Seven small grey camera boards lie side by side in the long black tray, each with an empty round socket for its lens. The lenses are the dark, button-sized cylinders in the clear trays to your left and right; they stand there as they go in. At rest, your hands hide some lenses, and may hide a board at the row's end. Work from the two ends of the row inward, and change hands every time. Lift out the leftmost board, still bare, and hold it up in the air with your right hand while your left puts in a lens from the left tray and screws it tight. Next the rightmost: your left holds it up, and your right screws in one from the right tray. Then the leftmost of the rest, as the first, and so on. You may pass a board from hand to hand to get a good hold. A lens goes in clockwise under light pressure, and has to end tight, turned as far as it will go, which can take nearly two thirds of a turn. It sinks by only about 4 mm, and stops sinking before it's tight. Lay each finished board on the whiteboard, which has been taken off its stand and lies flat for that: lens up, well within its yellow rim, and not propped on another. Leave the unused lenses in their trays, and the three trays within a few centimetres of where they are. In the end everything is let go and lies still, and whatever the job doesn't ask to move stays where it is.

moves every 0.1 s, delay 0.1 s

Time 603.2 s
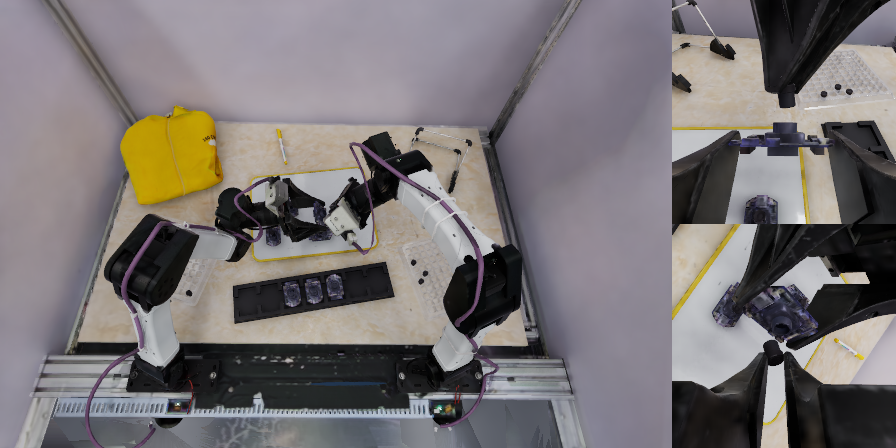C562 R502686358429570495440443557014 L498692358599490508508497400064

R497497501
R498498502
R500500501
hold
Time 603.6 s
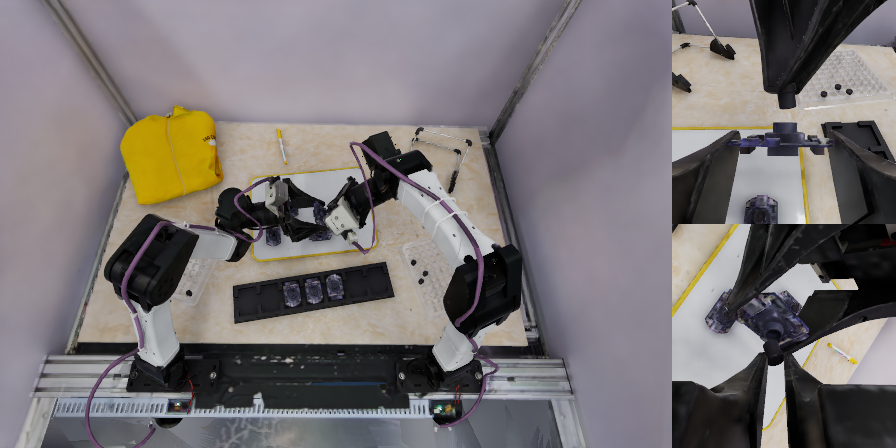C562 R500685358427568494441441556014 L498692358599490508508497400064

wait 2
R501500501501502501490
R501501501502503503490
R501502500504505506490
R501499499505508509490
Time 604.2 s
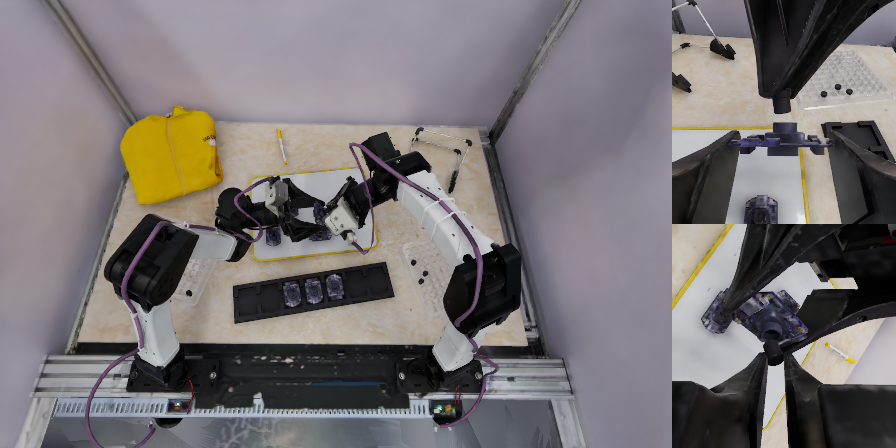C562 R500687358426567495442440555014 L498692358599490508508496400064

R500493498505508509490 L500497501
R498490499505508509490 L500496501
R497489502503505507490 L500496501
R498490501502504505490 L500496501
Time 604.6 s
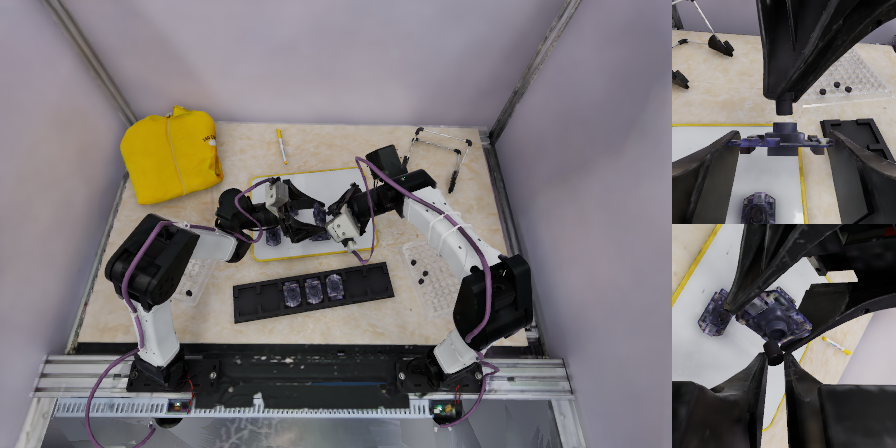C562 R500688358422562503449434556014 L498693358599490508508496400064

R499490500501502504490 L500496501
R500492499501502502490 L500497501
R501493497 L500497501
R501493498 L500497501
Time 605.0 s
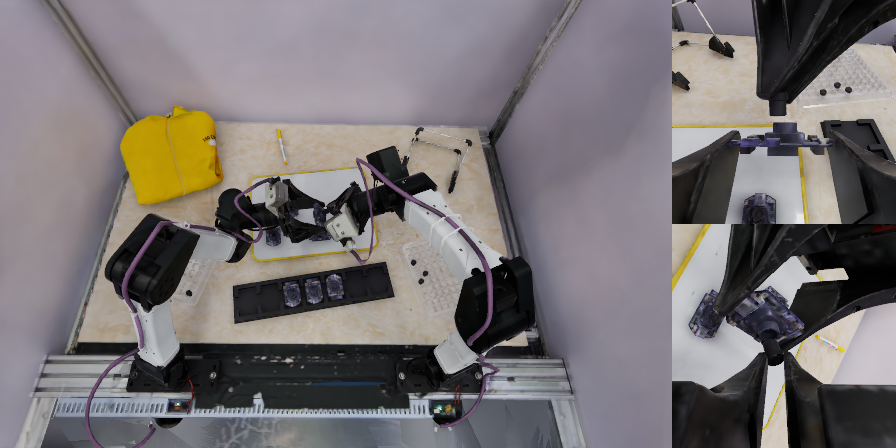C562 R500687359420560504452432556014 L498692358599490508508496400064

R501494498 L500497501
R500497499 L500497501
L500497501
R500503500 L500497501
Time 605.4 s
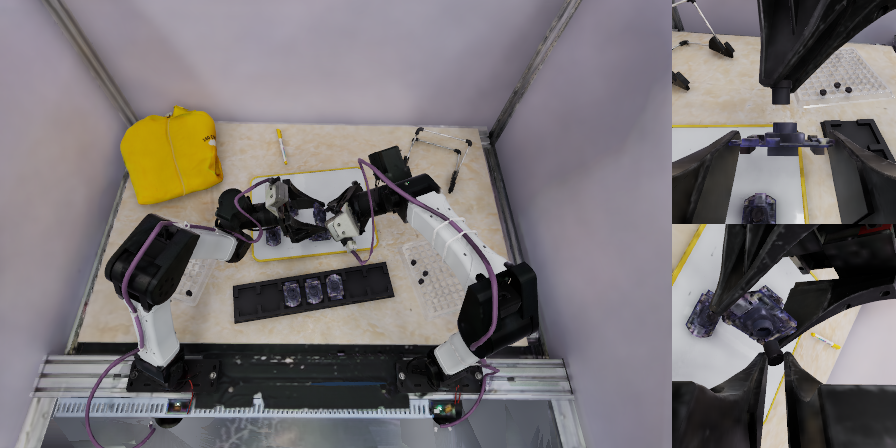C562 R500685358420559506454431556014 L498692358599490508508496400064

R500502500 L500497501
R500502500 L500498501
hold
R500502500
hold
R500502500
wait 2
R500502499
R500503499
R499505499
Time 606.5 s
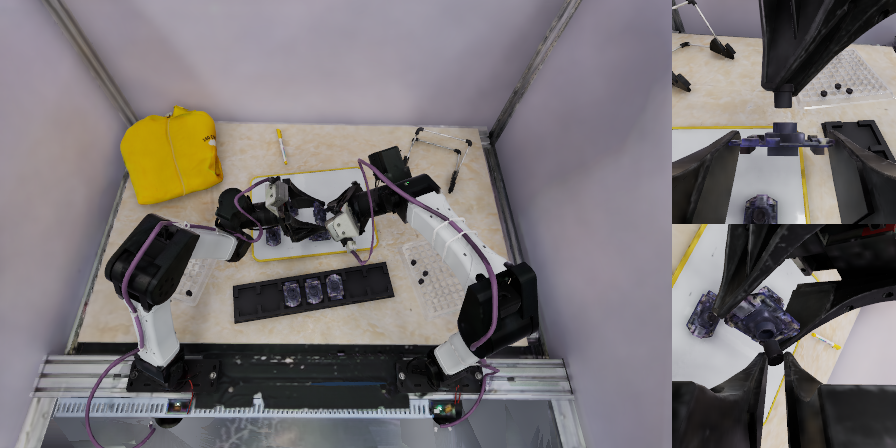C562 R500685358420559506454431556014 L498692358599490508508497400064

R497505499
R495505500
R494505501
R495506502
